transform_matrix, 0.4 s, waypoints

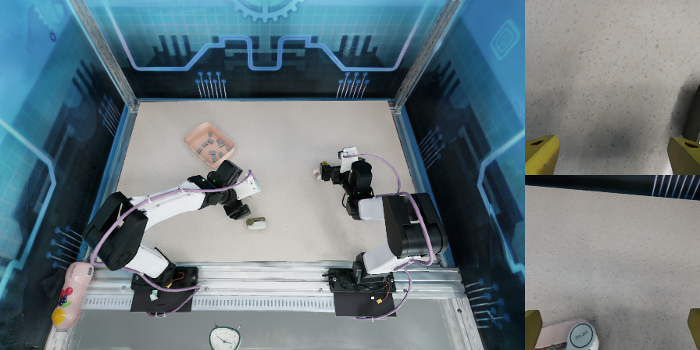R 386 -265 83, 91 11 -40, 14 -99 6, 93. L 246 75 55, 27 -37 -89, -90 -43 -10, 71. Camera -169 -1 944, 50 1 -86, 1 -100 0
right matrix: 0.389 0.142 0.910 0.386 0.111 -0.988 0.107 -0.265 0.915 0.059 -0.400 0.083; gripper: 0.093
left matrix: 0.346 -0.897 0.274 0.246 -0.821 -0.431 -0.373 0.075 0.453 -0.096 -0.886 0.055; gripper: 0.071

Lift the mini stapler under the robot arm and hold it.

left matrix: 0.214 -0.968 0.129 0.202 -0.900 -0.247 -0.359 0.068 0.379 -0.039 -0.924 0.072; gripper: 0.070
